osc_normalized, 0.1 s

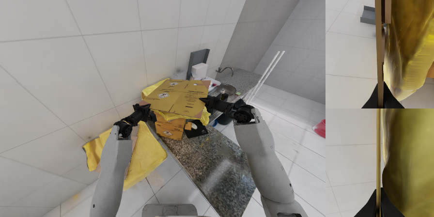R 601 -166 472, 75 63 -21, -16 -13 -98, 4. L 590 143 434, 87 -49 -9, -17 -12 -98, 3. Base. Camera 155 60 830, 72 0 -70, 0 -100 0

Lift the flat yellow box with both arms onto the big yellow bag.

[0.002, -0.001, -0.010, 0.000, 0.000, 0.000, 1.00, 0.002, 0.003, -0.016, 0.000, 0.000, 0.000, 1.00, 0.000, 0.000, 0.000]
